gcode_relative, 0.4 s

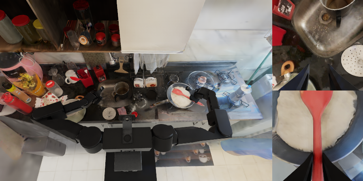R 359 -528 156, 20 10 -97, 76 -64 9, 17. L 385 253 158, 47 -7 -88, -61 -75 -27, 33. Camera -172 -27 1234, 50 -3 -87, -3 -100 2

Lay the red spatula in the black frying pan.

T1 G91 G1 X-0.3 Y-1.2 Z-3.5 A0.0 B-0.2 C0.1 S0.0
T2 G91 G1 X-40.7 Y-27.8 Z-19.0 A0.8 B0.6 C-7.7 S33.8
